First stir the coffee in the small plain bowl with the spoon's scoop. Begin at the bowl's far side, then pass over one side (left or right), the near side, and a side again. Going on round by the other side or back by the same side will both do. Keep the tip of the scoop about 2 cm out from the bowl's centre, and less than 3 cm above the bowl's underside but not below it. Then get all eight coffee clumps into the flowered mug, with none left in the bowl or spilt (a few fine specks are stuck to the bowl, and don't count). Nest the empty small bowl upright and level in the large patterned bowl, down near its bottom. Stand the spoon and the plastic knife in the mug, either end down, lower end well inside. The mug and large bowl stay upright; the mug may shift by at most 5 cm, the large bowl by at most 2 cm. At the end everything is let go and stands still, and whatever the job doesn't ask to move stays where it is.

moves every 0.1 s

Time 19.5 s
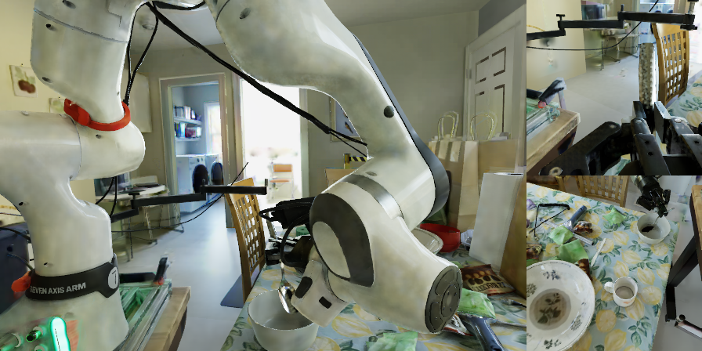C506 R503548396455511589589500545015e470441339

R504464502
R501482502501503500490
R500492503503503502490
R501498502503503502490
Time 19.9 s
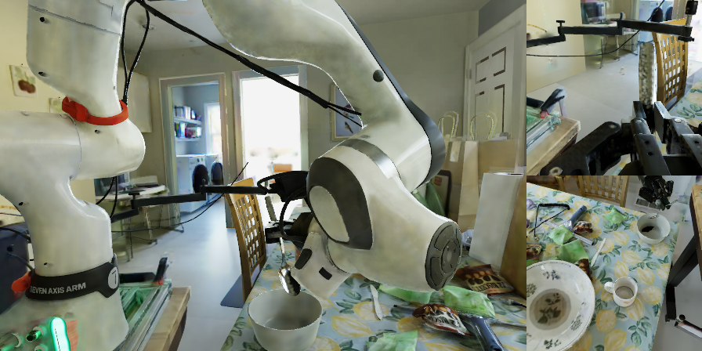C506 R503541396456512589590500545015e465436342

R502500501503502501490
R504500500
R504500500
R504501500
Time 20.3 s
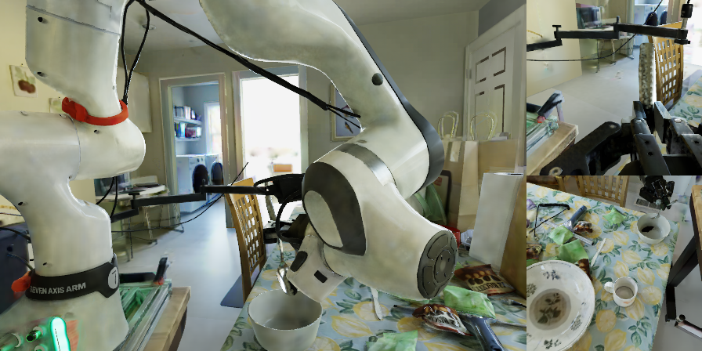C506 R503541396458510590590500543015e465436341

R504501500
R504501499
R503500499
R502500499
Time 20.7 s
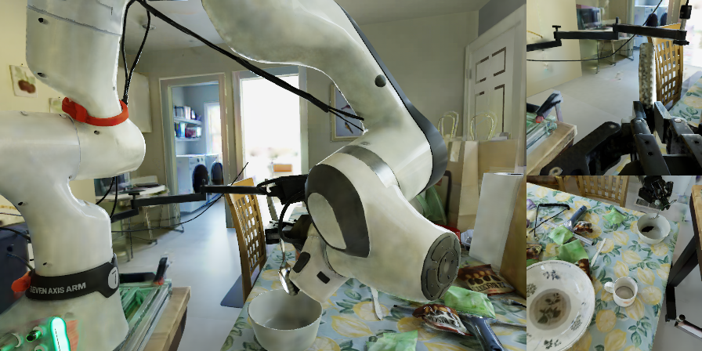C506 R504541396457510590590499543015e465436341

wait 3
R498501500
R498501500
R498501500
R498501500
R498501500
R498501500
R498501500
R498501500
R498501500
R502500511
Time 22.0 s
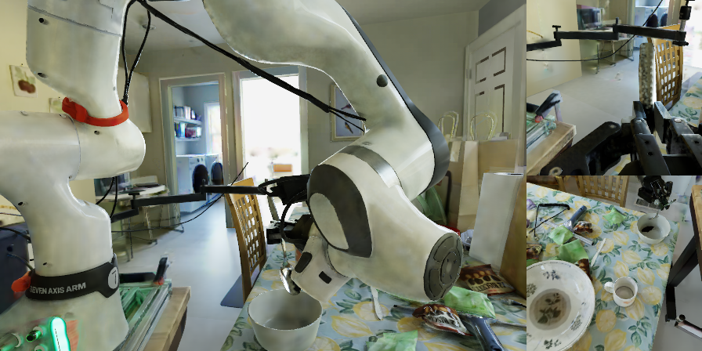C506 R504541396457509590590499543016e466437341

R506499522500498501490
R511499536
R517499546500498501490
R522501550500498502490
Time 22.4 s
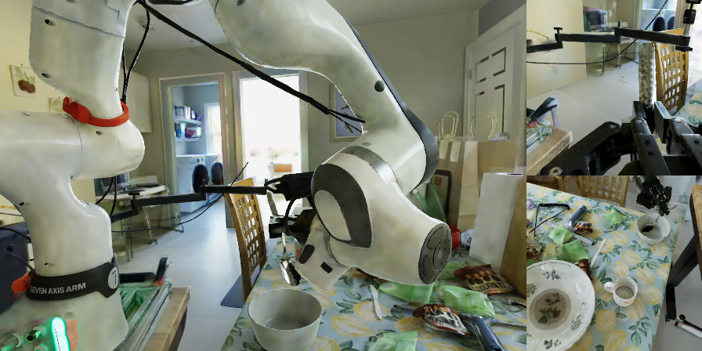C506 R505540405453508588588498547016e468437344

R520501538
R521501537499500502490
R523501538499500503490
R525500542500500503490
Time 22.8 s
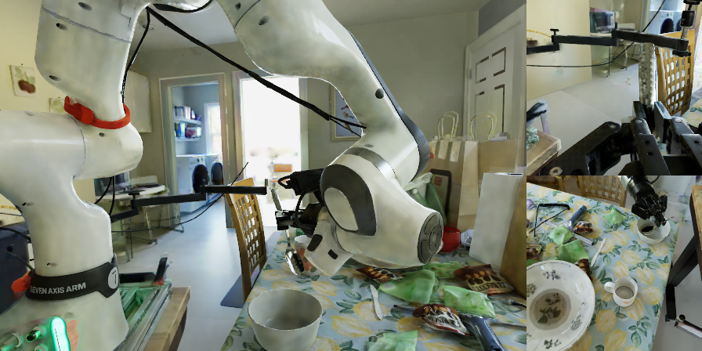C506 R508540417449508586586498551016e471439347

R522500535
R521499538499500503490
R522498540499501503490
R524497545499500503490
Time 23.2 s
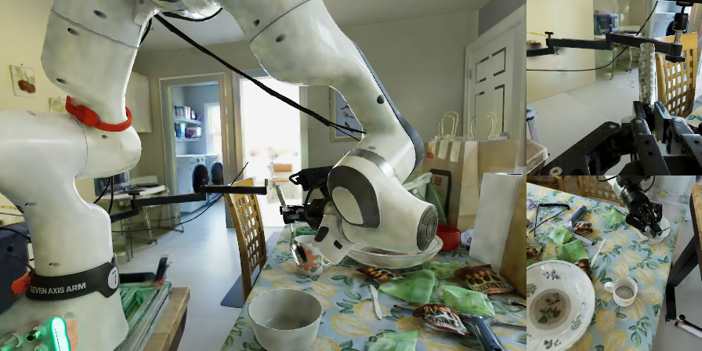C506 R511539428446507584584498554016e475442350

R521498537
R521497539500500502490
R522496541
R524494546500501503490
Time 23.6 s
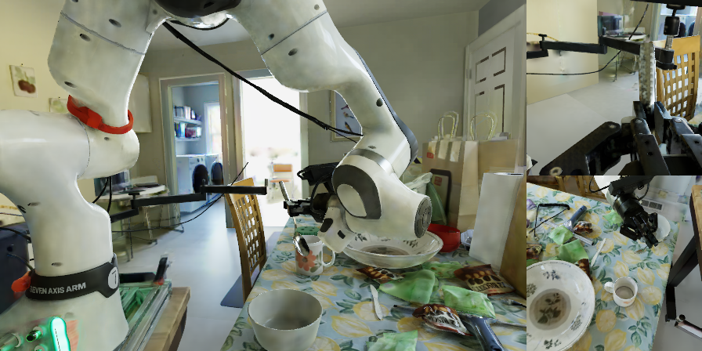C506 R514538439443506582582497557016e479444354

R521496537499501503490
R521495539499502503490
R522494541499503503490
R523492546499503503490
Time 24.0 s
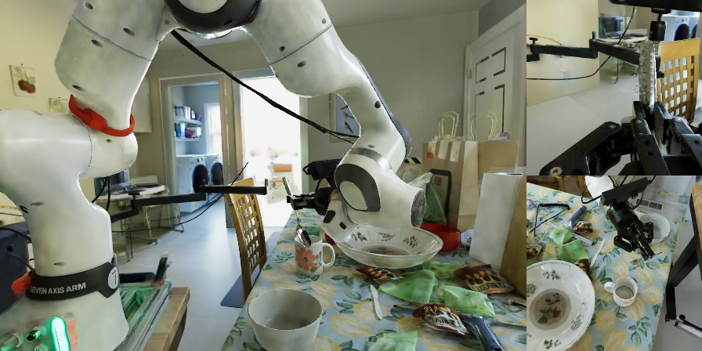C506 R517537450442506581581498558016e482447357

R520494538499503503490
R520495540499503503490
R521495542499503503490
R522495543499504503490
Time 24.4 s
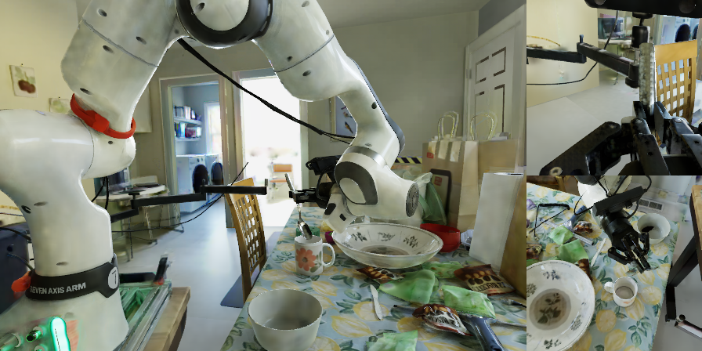C506 R519535461441506581581498559016e484450361

R520502538499504503490
R518508531499504503490
R516522519500504503490
R515532511500504503490
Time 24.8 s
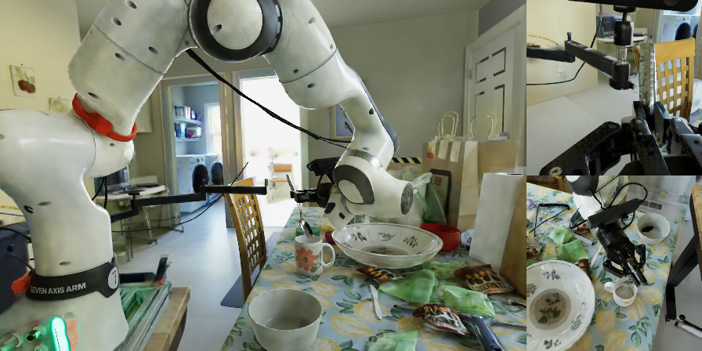C506 R521538469441506580581498559016e487454365

R513541505500504503490
R511546502500504502490
R509548501
R508548501
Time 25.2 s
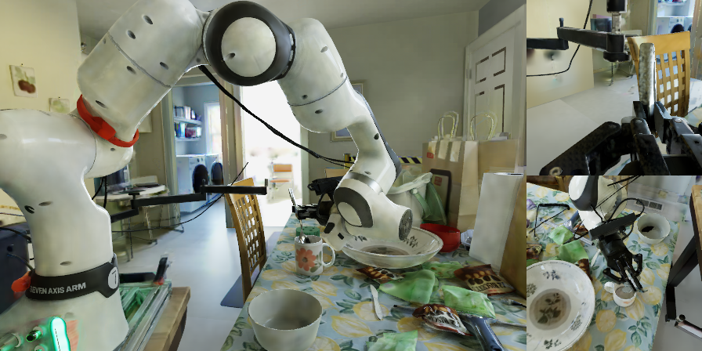C506 R522550469443504582582500557016e492462365

R508541501
R508535501
R509523502
R509514501
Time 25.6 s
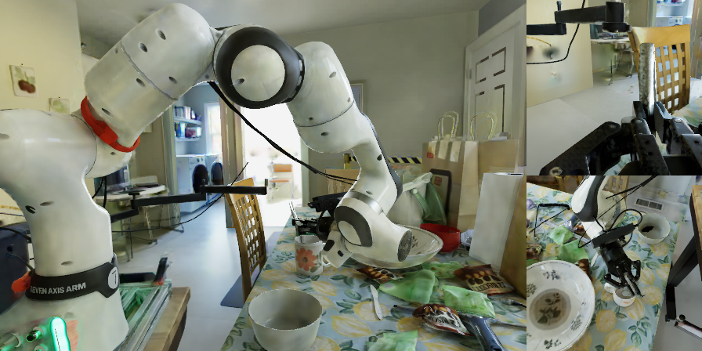C506 R522559469443502582582500557016e495468365

R508507501
R507504501
R506504500498500498524
R505504500498500499524
